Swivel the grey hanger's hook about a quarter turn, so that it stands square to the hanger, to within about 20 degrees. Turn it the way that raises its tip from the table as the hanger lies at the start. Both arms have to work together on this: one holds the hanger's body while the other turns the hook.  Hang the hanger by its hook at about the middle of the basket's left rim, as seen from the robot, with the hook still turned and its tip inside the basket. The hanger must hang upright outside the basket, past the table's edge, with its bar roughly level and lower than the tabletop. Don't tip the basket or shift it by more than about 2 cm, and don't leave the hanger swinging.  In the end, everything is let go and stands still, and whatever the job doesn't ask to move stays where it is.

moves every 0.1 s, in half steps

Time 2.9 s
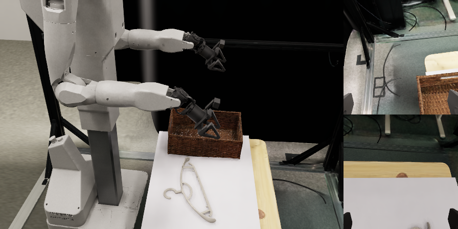C534 R550726552576562482487487402089e402692581 L572721689580560493483511402089e420692705 E500569

B504500503
R501500504 L501502506 B509501510
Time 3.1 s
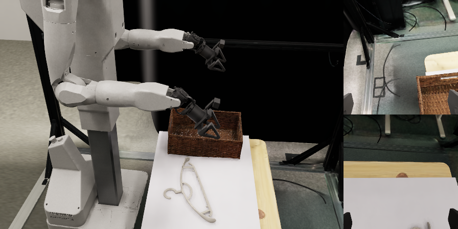C534 R550726552576562482487487402089e402692581 L572721689580560492482511402090e420692705 E500569

R501500504 L501502506 B513501515
L501502504 B516501516
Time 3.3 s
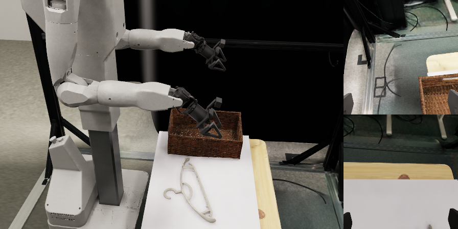C534 R553726554576562483488487401089e404692581 L573721691580560494484511402090e421692705 E500569

B517502517
B518502517
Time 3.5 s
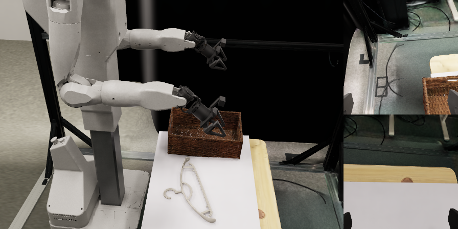C534 R556726555577562484490487401089e407692580 L574721693580560495485511402090e422692705 E500569

B518502517
B518503518
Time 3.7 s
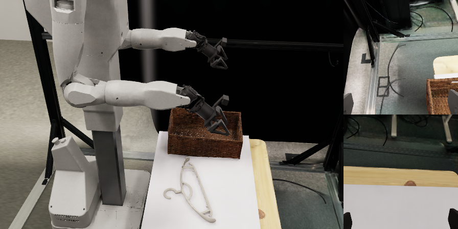C534 R561726558577562486492487401089e411692580 L575721696580560496487511401090e423692705 E500569

B518503518
B518503518
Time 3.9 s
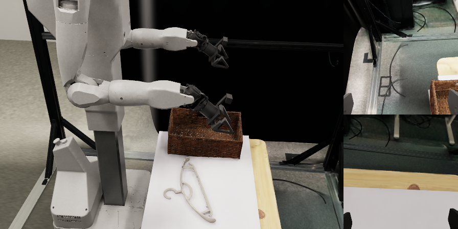C534 R565726561577562487494487401089e414692580 L576721699580560498489511401090e424692705 E500569

B518503517
B513502512
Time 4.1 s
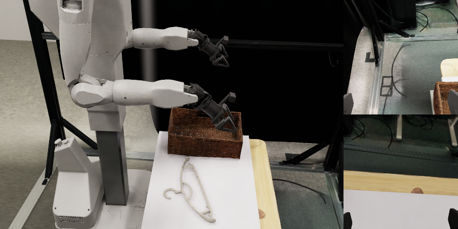C534 R568726564577562489496487401089e417692580 L578721702580560499491511401090e425692705 E500569

B509502507
hold
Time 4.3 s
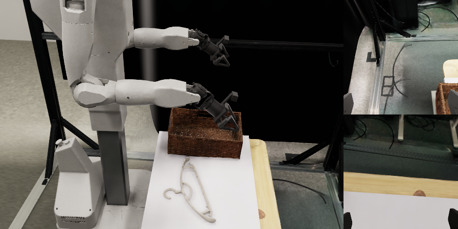C534 R570726565578562489496487401089e419692580 L578721703580560500492511401090e426692705 E500569

hold
hold
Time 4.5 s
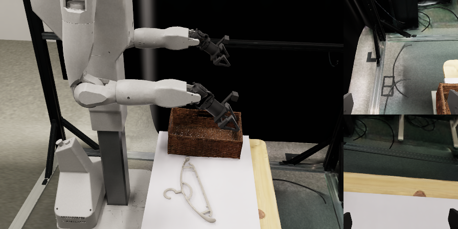C534 R570726565578562489496487401089e419692580 L579721703580560500492511401090e426692705 E500569

hold
hold
R492510500496492504460
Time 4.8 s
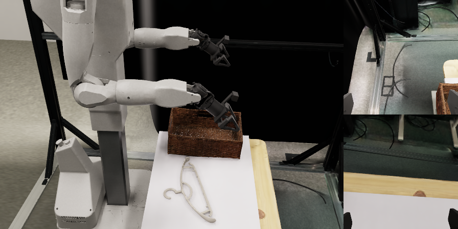C534 R570726565578562490497487401082e419692579 L579721703580560500492511401090e426692705 E500569

R484522501494486506460
R470538494489476511460
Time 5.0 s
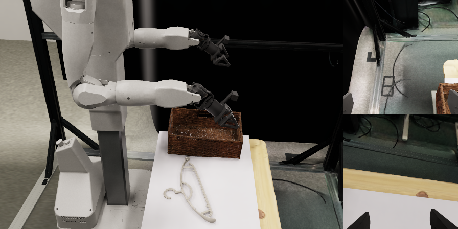C534 R570727567577563493502486401055e419691577 L579721703580560500492511401090e426692705 E500569

R459554488485470517479
R451564482481466519495
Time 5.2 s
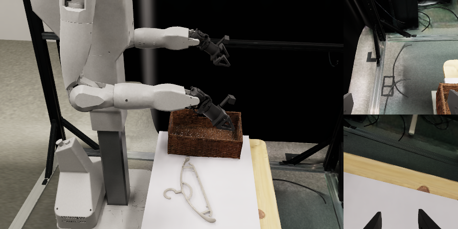C534 R565734567573568499516482403033e417690567 L579721703580560500492511401090e426692705 E500569

R455560480481466517500
R457556484483466517500
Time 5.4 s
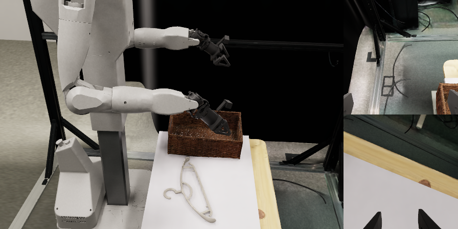C534 R561739567569572504529478407033e415687558 L579721703580560500492511401090e426692705 E500569

R459556484483466517500
R461554482481466515500
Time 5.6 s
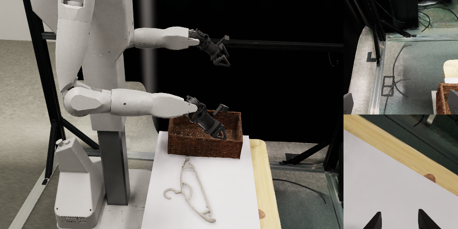C534 R558744567565576508538476411033e415686552 L579721703580560500492511401090e426692705 E500569

R461554482481464517500
R461554484483466517500
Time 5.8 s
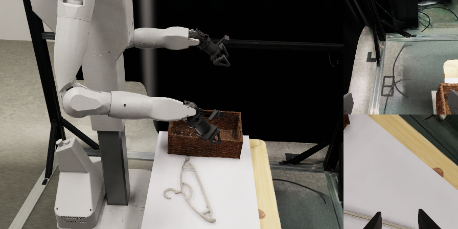C534 R551752567557581512554474420033e415682544 L579721703580560500492511401090e426692705 E500569

R469548482483466515500
R471548481483466513500
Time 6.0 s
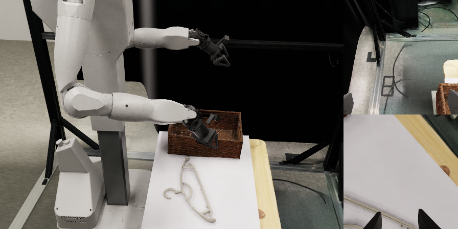C534 R547757566551585514565473429033e417679538 L579721703580560500492511401090e426692705 E500569

R469550486483466515500
R469550484483466515500
